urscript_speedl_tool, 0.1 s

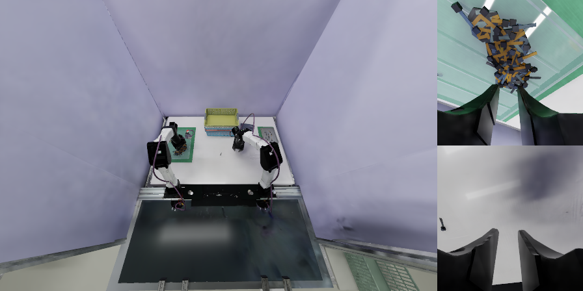R 157 884 496, 4 97 23, 97 2 -26, 29. L -334 894 520, 12 99 11, 61 2 -79, 23. Camera 954, 1 85 52, 100 -1 0

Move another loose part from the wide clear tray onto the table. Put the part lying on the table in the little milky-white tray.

speedl(in_tool([-0.064, -0.126, -0.001, -0.03, -0.08, 0.04]), a=5) # right
rq_move(165) # right
speedl(in_tool([-0.102, -0.073, -0.018, -0.05, -0.07, 0.20]), a=5) # left
rq_move(186) # left
